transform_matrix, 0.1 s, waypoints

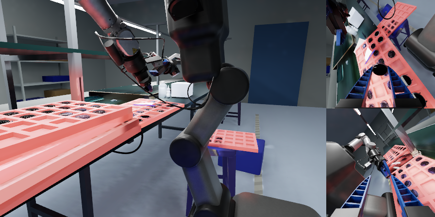R 242 -131 238, 0 100 0, 73 1 -68, 59. L 219 6 147, 1 -74 -67, -74 45 -50, 43. Camera -201 862 245, 36 -91 -21, -93 -37 0
right matrix: 0.682 0.731 -0.003 0.242 -0.001 0.005 1.000 -0.131 0.731 -0.682 0.004 0.238; gripper: 0.059
left matrix: -0.674 -0.738 0.013 0.219 -0.504 0.447 -0.739 0.006 0.540 -0.505 -0.674 0.147; gripper: 0.043

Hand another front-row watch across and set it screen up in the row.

right matrix: 0.665 0.747 -0.003 0.242 -0.001 0.005 1.000 -0.139 0.747 -0.665 0.005 0.238; gripper: 0.060
left matrix: -0.709 -0.705 0.021 0.203 -0.691 0.688 -0.221 0.003 0.141 -0.171 -0.975 0.081; gripper: 0.032
